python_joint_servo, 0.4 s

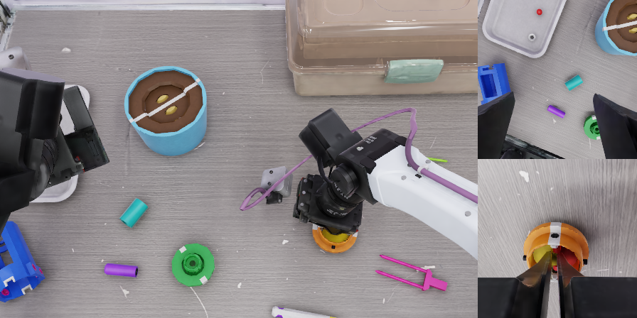R joints 34 104 69 -48 -13 -45, 260 -111 36, -3 26 -97, 98 -17 -8, 8. L joints -17 70 79 -64 -27 -32, 281 284 257, 63 28 -73, 40 -92 -1, 90. Camera 0 8 856, 42 4 -90, 2 -100 -4
right.servo_j([0.597, 1.822, 1.204, -0.834, -0.228, -0.779])
right.gripper.move(0.008)
left.servo_j([-0.298, 1.228, 1.382, -1.110, -0.476, -0.552])
left.gripper.move(0.090)

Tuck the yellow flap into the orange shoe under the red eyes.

right.servo_j([0.534, 1.958, 1.367, -1.041, -0.366, -0.827])
right.gripper.move(0.001)
